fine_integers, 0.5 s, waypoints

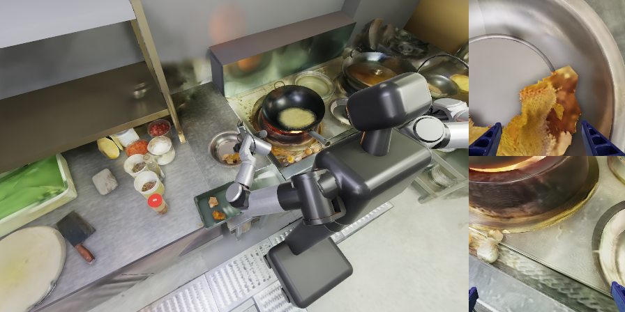R 240 -514 191, 71 40 -57, 49 -87 0, 103. L 491 173 66, 61 -8 -79, -14 -99 0, 63. Camera -113 541 1048, 48 -26 -84, -47 -88 0
24020,-51428,19129,-25125,-6564,-13049,10340,49060,17291,6638,29236,-2033,10048,6289

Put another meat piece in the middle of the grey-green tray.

24020,-51428,19129,-25125,-6564,-13049,10340,49940,16971,5668,29279,-1934,10051,6414
